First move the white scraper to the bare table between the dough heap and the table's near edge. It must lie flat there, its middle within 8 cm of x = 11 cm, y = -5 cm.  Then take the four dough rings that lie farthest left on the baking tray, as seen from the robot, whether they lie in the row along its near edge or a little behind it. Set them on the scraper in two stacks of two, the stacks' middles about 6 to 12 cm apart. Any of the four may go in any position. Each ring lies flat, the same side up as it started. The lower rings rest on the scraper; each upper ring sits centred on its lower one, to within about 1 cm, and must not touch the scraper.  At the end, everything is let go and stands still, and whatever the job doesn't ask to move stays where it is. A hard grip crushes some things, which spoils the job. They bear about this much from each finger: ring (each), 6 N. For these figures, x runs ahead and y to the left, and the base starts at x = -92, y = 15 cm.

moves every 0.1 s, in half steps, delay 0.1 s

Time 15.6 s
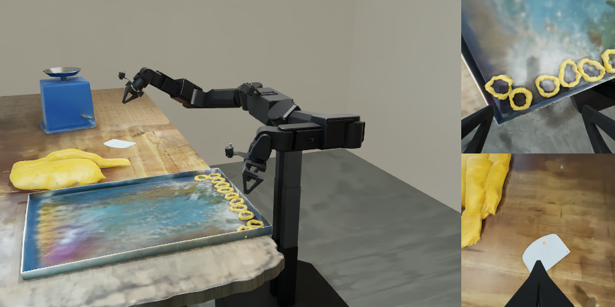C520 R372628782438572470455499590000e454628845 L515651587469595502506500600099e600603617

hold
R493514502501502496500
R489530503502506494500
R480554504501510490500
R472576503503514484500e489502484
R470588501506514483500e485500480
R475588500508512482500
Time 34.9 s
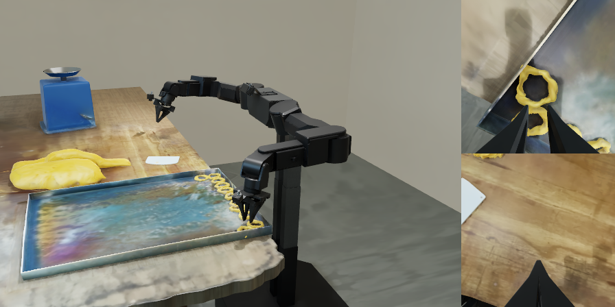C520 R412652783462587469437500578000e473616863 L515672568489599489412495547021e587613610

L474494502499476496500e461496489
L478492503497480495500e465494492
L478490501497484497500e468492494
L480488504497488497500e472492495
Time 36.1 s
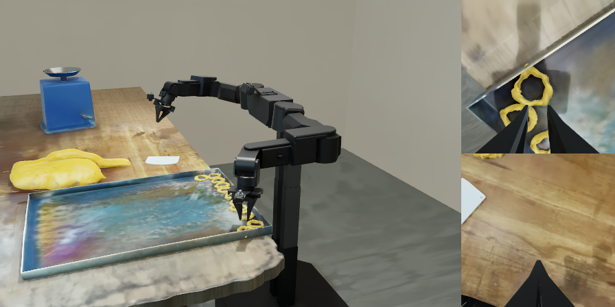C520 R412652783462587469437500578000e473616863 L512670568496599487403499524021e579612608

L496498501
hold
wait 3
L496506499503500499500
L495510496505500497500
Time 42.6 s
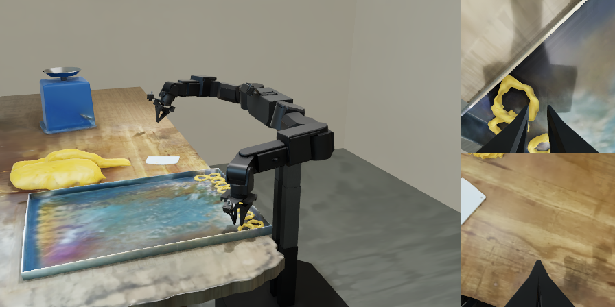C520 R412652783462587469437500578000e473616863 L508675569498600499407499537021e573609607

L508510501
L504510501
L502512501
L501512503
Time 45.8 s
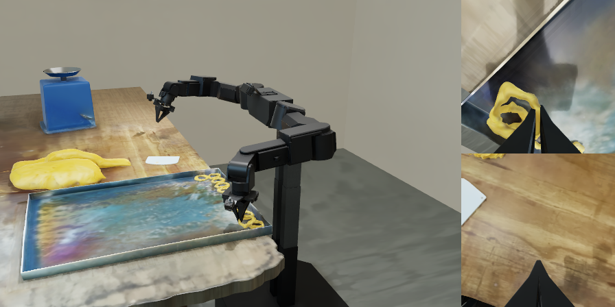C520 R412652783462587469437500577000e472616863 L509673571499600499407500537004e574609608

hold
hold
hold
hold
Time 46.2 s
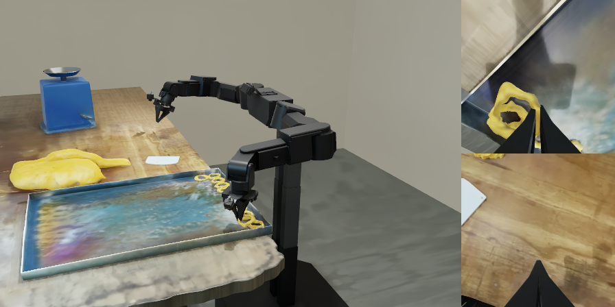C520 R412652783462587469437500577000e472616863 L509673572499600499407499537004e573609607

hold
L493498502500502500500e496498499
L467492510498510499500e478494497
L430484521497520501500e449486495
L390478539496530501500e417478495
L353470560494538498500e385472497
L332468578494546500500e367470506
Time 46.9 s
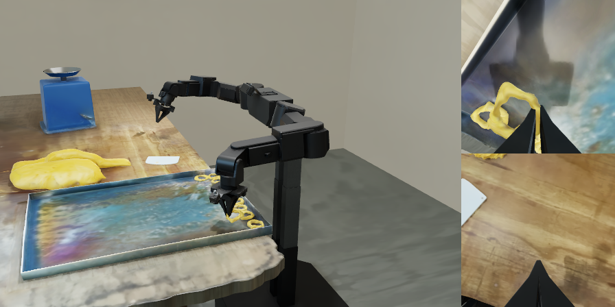C520 R412652782462587469437500577000e472616863 L492669578497600497415500553004e562606608

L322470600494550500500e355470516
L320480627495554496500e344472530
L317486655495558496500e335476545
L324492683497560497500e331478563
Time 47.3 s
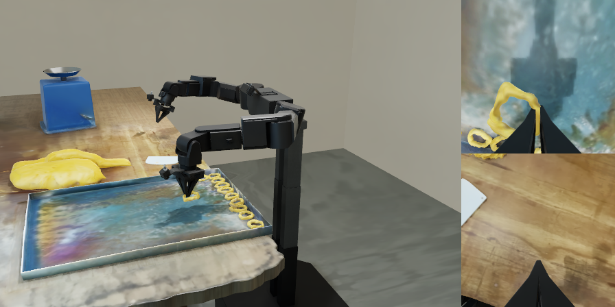C520 R412652782462587469437500577000e472616863 L456661603495600494441502581004e535599613

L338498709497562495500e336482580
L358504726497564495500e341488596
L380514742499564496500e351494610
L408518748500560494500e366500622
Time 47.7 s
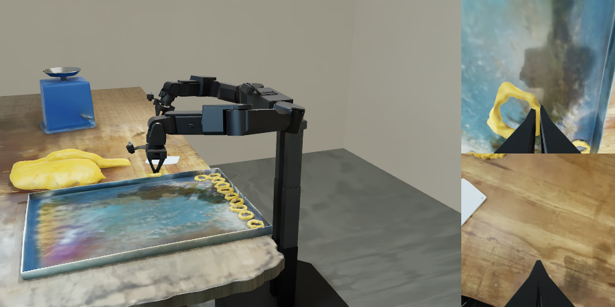C520 R412652783462587469437500577000e472616863 L427659648493600495484504599004e505595631

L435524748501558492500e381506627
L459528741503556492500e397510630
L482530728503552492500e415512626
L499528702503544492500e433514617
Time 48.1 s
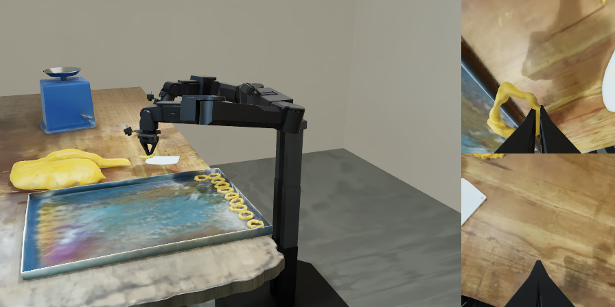C520 R412652783462587469437500577000e472616863 L418661696495600497525504597004e485594654

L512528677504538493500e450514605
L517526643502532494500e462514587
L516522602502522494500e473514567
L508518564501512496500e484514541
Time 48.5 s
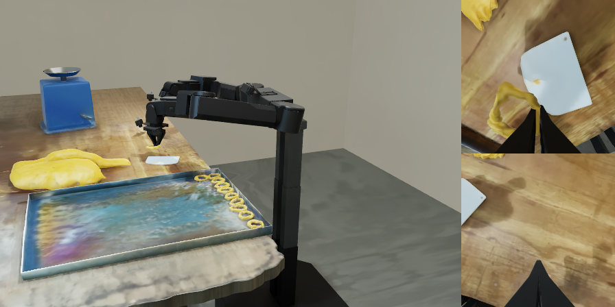C520 R412652783462587469437500578000e473616863 L422664725498600499548502588004e477595670

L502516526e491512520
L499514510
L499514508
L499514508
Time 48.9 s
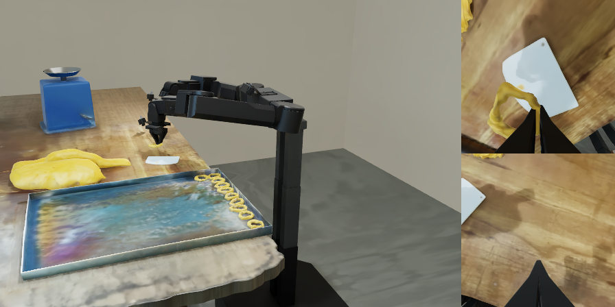C520 R412652783462587469437500578000e473616864 L422664728498600499550501587004e476596674

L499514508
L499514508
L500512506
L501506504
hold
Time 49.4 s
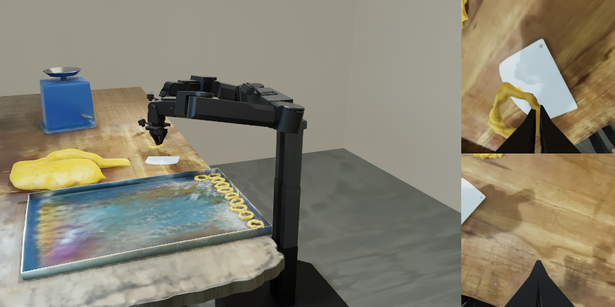C520 R412652783462587469437500578000e473616864 L422665729499600500549501587004e475597675

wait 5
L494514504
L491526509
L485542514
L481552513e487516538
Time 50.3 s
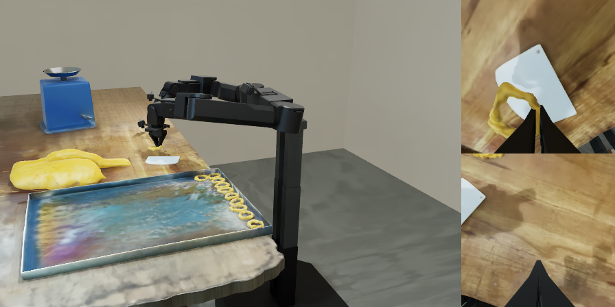C520 R412652783462587469437500578000e473616864 L420669731499600501550500587004e474599677

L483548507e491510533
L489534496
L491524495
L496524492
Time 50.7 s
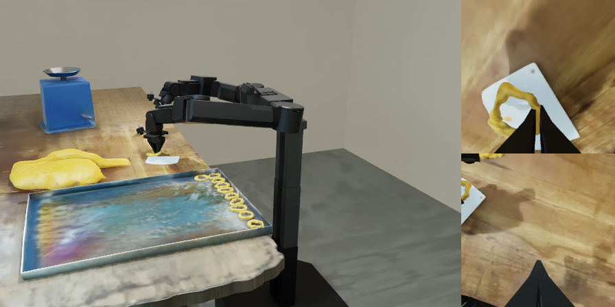C520 R412652783462587469437500578000e473616864 L418677733499600501550500587004e472602682

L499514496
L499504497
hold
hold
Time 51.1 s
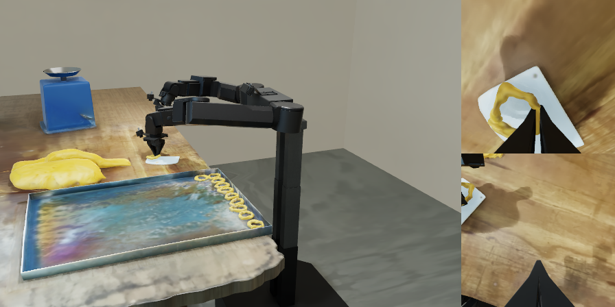C520 R412652783462587469437500578000e473616864 L418679733500600500549500587004e472603682

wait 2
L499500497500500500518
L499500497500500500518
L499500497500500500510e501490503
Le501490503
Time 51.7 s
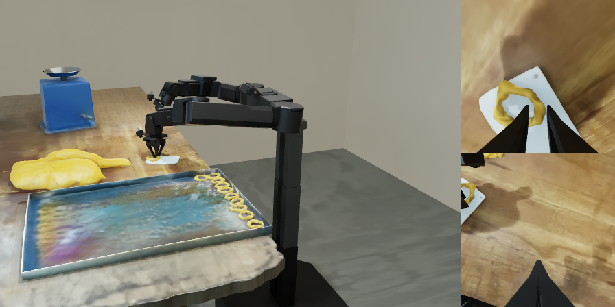C520 R412652783462587469437500578000e473616864 L418680732500600501550500587020e472603682

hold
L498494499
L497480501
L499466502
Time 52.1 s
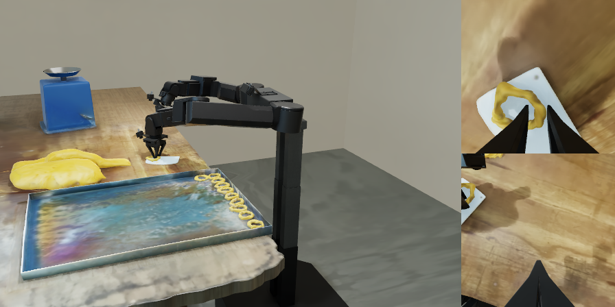C520 R412652783462587469437500578000e473616864 L418679732500600500550500587020e472602682

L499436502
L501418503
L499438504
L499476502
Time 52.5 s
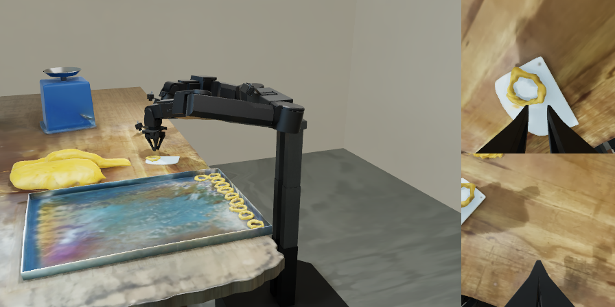C520 R412652783462587469437500578000e473616864 L417666732498600499550502587020e473596683

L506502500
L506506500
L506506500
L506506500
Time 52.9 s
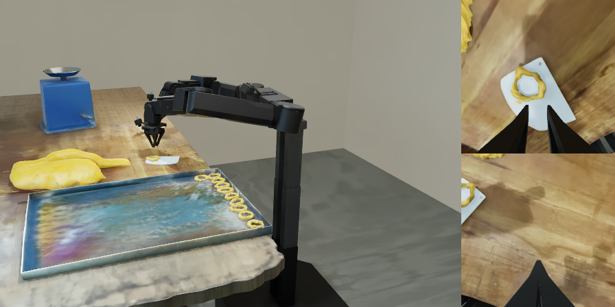C520 R412652783462587469437500578000e473616864 L417666732498600499550502587020e474595683

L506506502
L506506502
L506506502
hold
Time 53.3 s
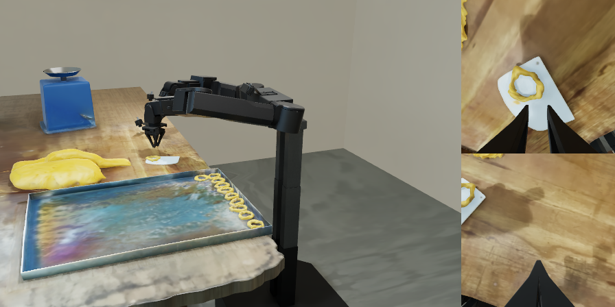C520 R412652783462587469437500578000e473616864 L418667733499600499550501586020e474595683

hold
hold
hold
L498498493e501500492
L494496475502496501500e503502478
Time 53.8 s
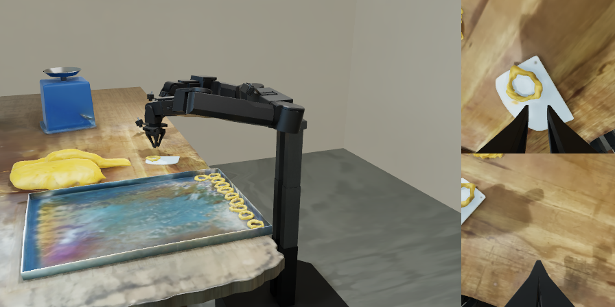C520 R412652783462587469437500578000e473616864 L418667733499600500550501586020e474595681

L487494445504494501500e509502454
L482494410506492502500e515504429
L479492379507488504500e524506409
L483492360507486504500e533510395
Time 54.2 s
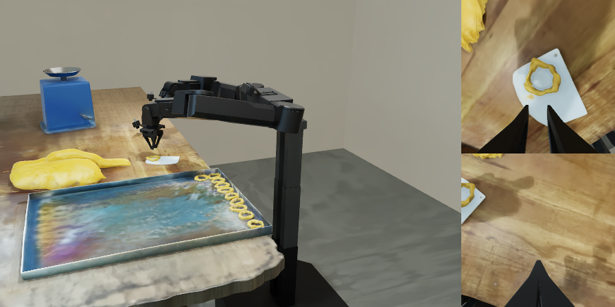C520 R412652783462587469437500578000e473616864 L416666719499600504547497588020e477596670

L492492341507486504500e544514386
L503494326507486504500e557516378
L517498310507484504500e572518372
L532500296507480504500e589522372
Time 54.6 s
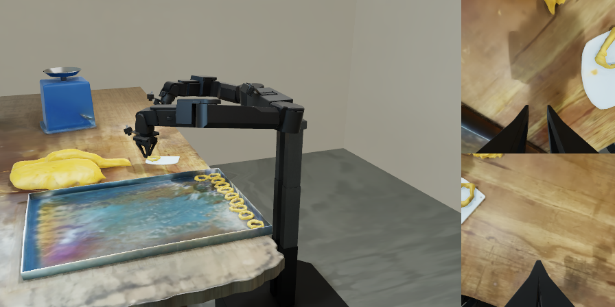C520 R412652783462587469437500578000e473616864 L416664685495599510540493592020e489599646

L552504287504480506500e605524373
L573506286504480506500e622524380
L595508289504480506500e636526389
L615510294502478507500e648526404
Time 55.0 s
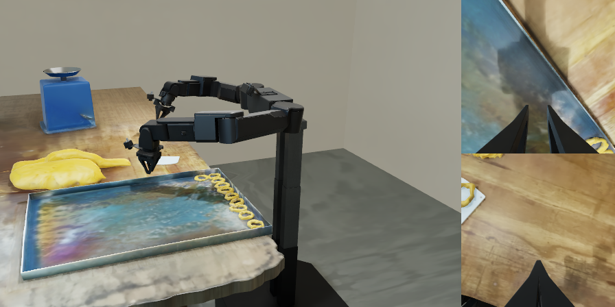C520 R412652783462587469437500578000e473616864 L429665642489599513528491595020e512604623

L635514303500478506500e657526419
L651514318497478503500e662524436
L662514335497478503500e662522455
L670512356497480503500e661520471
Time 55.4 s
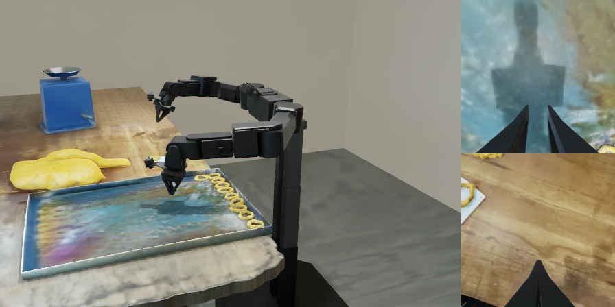C520 R412652783462587469437500578000e473616864 L459668604485598510515492599020e543609609

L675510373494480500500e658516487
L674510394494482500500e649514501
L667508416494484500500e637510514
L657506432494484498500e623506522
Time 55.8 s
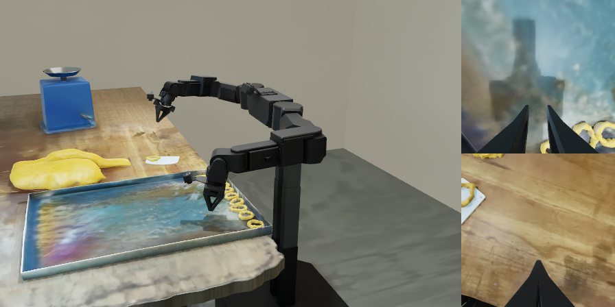C520 R412652783462587469437500578000e473616864 L494670581483598505502496600020e573612607

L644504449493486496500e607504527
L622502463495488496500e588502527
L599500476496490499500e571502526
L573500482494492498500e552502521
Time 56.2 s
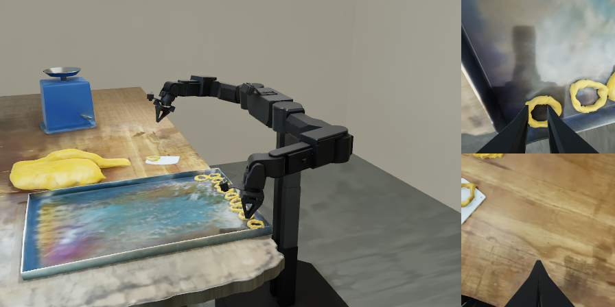C520 R412652783462587469437500578000e473616863 L520671573485599500493499600020e592613612

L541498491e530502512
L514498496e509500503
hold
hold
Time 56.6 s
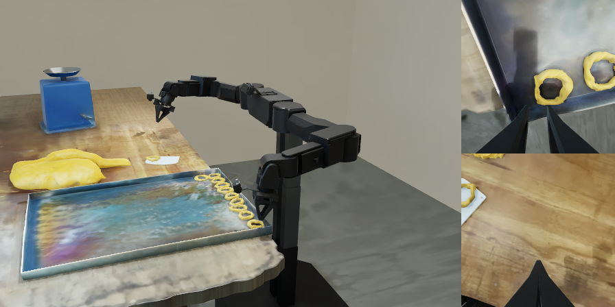C520 R412652783462587469437500578000e473616863 L526671572485599499492500600020e597613614

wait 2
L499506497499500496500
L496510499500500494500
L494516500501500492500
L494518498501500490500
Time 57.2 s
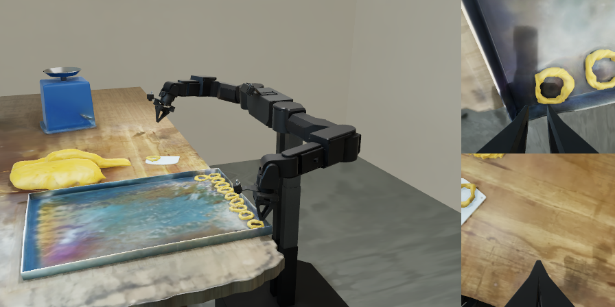C520 R412652783462587469437500578000e473616863 L527671572487599498491501600020e596613614

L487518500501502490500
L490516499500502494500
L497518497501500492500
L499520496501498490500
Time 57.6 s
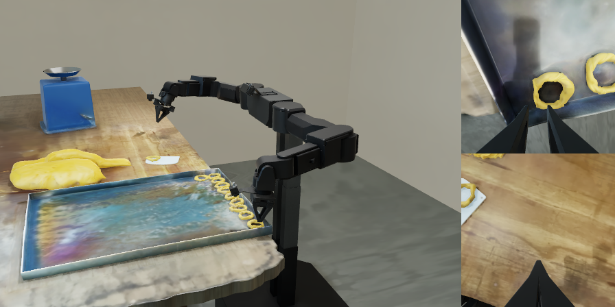C520 R412652783462587469437500578000e473616863 L525673572491600499493501600020e594613613

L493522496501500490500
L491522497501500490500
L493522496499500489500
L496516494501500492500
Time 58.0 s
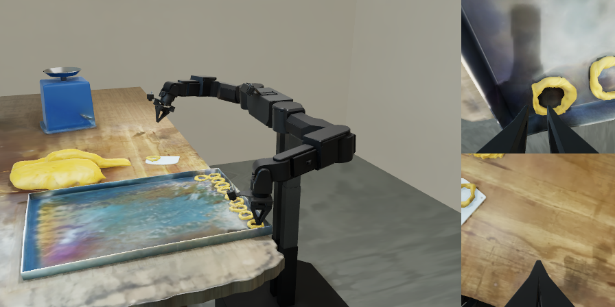C520 R412652783462587469437500578000e473616863 L524676572496600499493501600020e592613612

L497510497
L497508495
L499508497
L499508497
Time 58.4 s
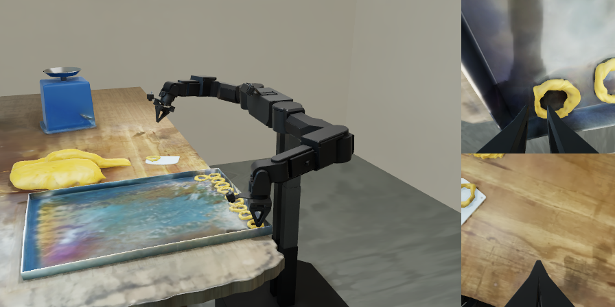C520 R412652783462587469437500578000e473616863 L524677572498600499493501600020e590613611

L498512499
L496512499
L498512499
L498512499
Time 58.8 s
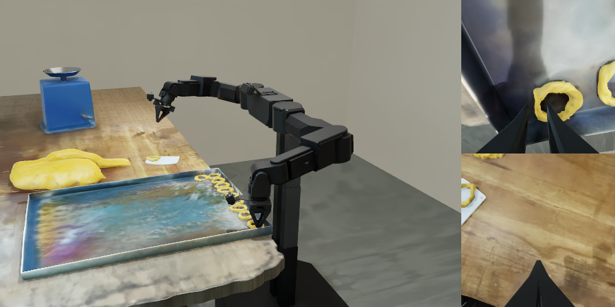C520 R412652783462587469437500578000e473616863 L524678571499600499493501600020e589613611

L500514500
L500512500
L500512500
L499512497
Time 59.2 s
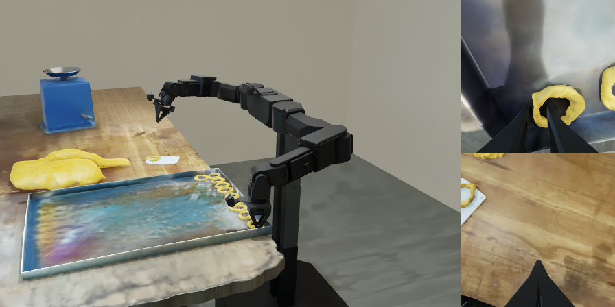C520 R412652783462587469437500578000e473616863 L524680572498600500493500600020e589613611

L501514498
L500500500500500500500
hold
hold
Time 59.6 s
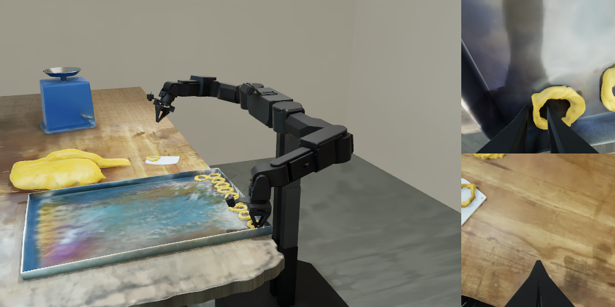C520 R412652783462587469437500577000e472616863 L524680572497600500493500600020e589613611

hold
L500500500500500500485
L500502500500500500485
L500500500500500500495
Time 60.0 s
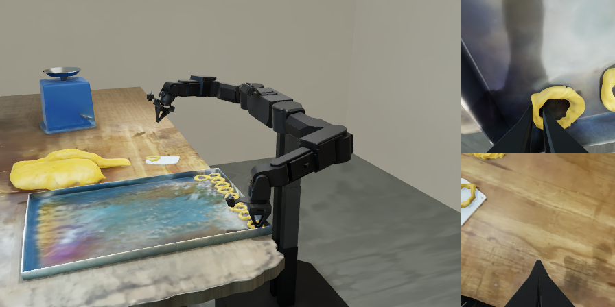C520 R412652783462587469437500577000e472616863 L524680572497600500493500600003e589613611

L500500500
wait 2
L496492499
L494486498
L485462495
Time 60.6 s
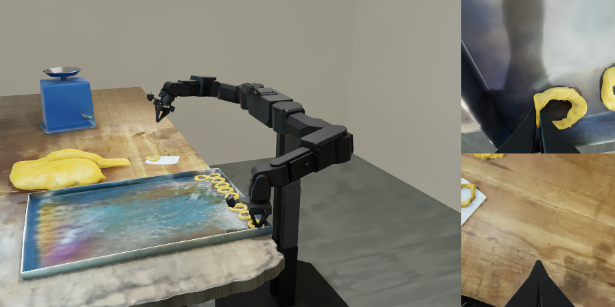C520 R412652783462587469437500577000e472616863 L524680572499600500493500600003e589613611

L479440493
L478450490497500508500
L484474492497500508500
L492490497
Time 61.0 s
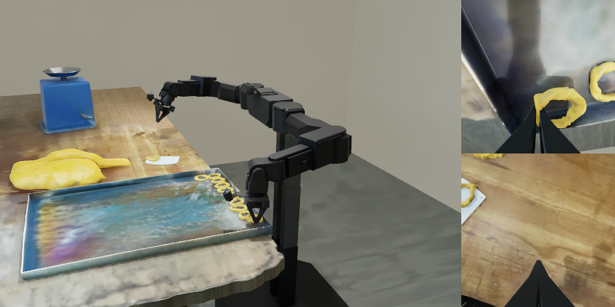C520 R412652783462587469437500578000e473616863 L523674571500600500493500600003e588613610

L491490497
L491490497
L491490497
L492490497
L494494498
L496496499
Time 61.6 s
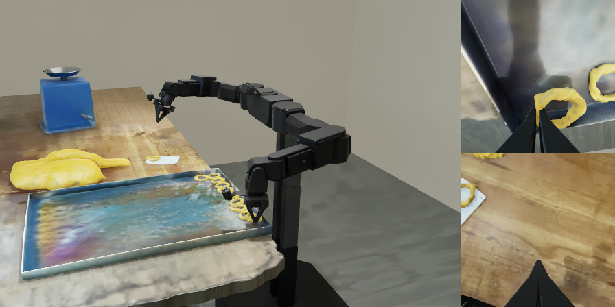C520 R412652783462587469437500578000e473616863 L522673571499600500493500600003e588613610

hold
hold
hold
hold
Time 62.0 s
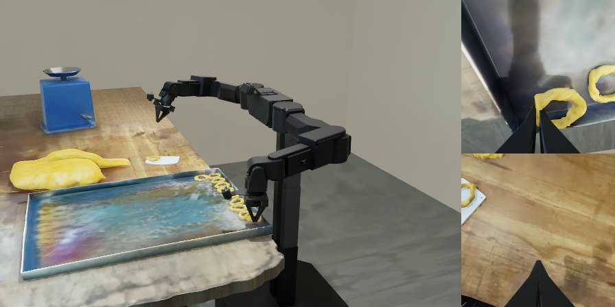C520 R412652783462587469437500578000e473616863 L521673571499600500493500600003e586613610

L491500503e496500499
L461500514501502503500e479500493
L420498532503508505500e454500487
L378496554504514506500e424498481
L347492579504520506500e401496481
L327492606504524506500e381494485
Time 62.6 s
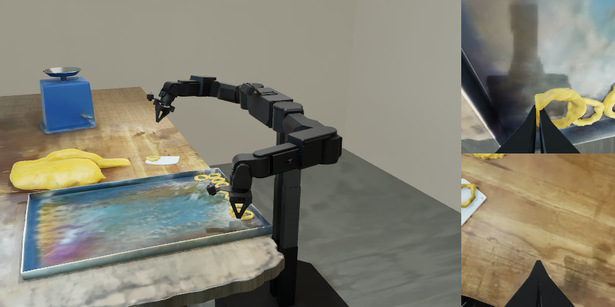C520 R412652783462587469437500577000e472616863 L500671578494600502496498600003e573612608

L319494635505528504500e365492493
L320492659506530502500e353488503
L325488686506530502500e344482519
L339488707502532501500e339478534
